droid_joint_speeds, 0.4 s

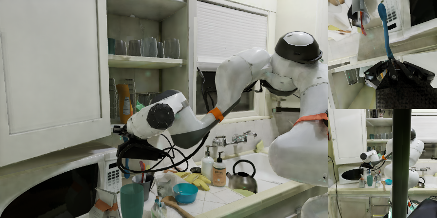R joints -94 46 100 -139 -129 108 126, 631 -131 342, 73 -60 -32, 68 70 22, 10. Camera 167 555 523, 39 -91 -10, -92 -40 -1

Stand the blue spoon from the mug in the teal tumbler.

[0.16, 0.03, -0.35, -0.04, -0.12, 0.14, 0.11, 1.00]
